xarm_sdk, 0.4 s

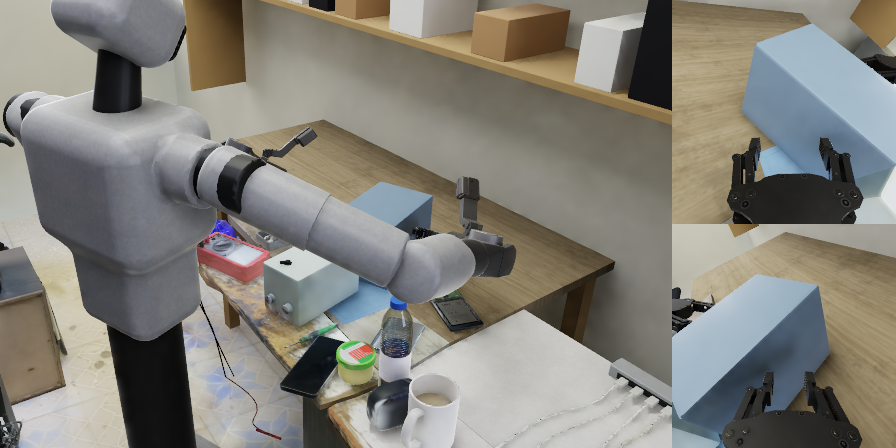R 535 -283 118, 60 73 -34, 67 -68 -30, 34. L 535 -52 119, 47 -77 -44, -72 -62 31, 66. Camera -657 -843 831, 74 49 -47, 56 -83 1
right.set_servo_cartesian([535.2, -282.8, 117.8, -138.4, -63.2, 5.9])
right.set_gripper_position(396)
left.set_servo_cartesian([534.9, -52.1, 118.9, 144.2, -57.5, -17.9])
left.set_gripper_position(771)

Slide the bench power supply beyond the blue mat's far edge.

right.set_servo_cartesian([529.0, -276.6, 150.1, -121.4, -53.7, -19.7])
right.set_gripper_position(547)
left.set_servo_cartesian([526.7, -66.0, 151.9, 126.2, -52.6, 9.8])
left.set_gripper_position(705)
